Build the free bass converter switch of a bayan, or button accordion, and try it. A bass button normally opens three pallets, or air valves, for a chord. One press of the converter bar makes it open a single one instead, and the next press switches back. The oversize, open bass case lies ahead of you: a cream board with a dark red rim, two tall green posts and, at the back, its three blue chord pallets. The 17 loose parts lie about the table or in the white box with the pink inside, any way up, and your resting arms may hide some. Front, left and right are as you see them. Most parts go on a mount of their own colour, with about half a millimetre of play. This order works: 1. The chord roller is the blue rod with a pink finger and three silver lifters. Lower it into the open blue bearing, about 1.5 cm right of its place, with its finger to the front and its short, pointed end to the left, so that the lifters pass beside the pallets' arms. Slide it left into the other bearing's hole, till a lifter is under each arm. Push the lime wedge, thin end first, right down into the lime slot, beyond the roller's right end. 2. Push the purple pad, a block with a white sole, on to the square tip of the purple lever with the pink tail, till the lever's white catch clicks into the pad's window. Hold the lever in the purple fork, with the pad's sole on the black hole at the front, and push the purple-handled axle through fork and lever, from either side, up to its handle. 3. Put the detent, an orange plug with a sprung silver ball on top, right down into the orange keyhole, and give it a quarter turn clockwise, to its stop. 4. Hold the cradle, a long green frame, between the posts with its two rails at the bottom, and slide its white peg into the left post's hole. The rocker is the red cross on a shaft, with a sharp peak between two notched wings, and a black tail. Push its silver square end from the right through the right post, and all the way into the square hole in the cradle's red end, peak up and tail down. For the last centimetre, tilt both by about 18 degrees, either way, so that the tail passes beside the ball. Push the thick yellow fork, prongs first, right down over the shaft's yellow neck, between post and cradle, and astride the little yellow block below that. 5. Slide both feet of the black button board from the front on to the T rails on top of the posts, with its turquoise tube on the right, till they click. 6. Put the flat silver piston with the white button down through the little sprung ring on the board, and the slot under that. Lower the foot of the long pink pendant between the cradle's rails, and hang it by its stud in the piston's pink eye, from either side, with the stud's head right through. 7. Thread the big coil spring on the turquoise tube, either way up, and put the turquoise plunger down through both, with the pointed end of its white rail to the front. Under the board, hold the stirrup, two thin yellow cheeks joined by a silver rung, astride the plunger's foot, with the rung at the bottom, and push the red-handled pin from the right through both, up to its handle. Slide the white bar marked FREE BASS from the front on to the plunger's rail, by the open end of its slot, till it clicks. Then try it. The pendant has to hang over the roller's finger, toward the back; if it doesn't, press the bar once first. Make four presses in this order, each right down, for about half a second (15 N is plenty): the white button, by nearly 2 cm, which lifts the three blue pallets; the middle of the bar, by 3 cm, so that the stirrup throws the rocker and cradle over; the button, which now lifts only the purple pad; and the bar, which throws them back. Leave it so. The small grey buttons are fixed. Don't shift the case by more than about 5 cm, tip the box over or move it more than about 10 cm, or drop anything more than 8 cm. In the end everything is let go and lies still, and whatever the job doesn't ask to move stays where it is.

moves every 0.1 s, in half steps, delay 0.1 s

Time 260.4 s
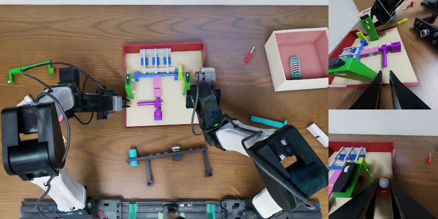C572 R530705346494548587600501506023 L469709324588545517504527404016

R499508496
R499508496
R499508496
R498508498
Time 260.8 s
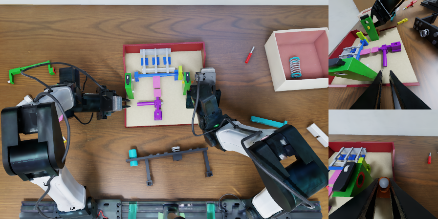C572 R530705345494547588600502506023 L469709324588545517504527404016

R498506498
R498506498
R498504498
R498504498
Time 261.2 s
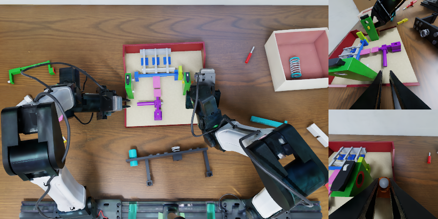C572 R530706345494547588600501506023 L469709324588545517504527404016

hold
R498504498
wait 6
R500508498
R500514498
R500516498
R500518498
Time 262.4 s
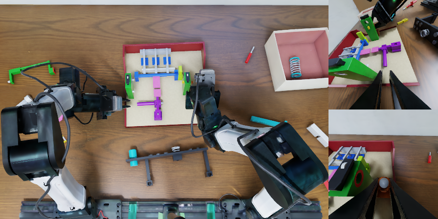C572 R530707345494547588600501506023 L469709324588545517504527404016

R500518498
R500516498
R500510498
R500506498
